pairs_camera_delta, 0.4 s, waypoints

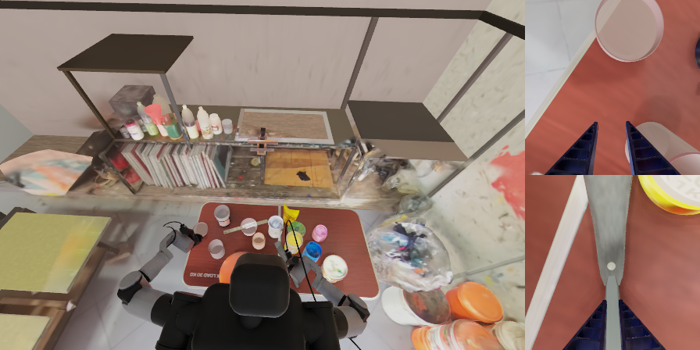R 177 596 1233, -10 42 90, 93 -28 24, 14. L -410 429 1258, -2 32 95, 82 -54 20, 31. Camera 1349, 1 -63 -77

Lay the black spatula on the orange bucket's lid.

R: grip=-14 | L: position x=-37 y=-34 z=+63 rotation rx=+5.6 ry=-23.6 rz=+0.9 grip=-1
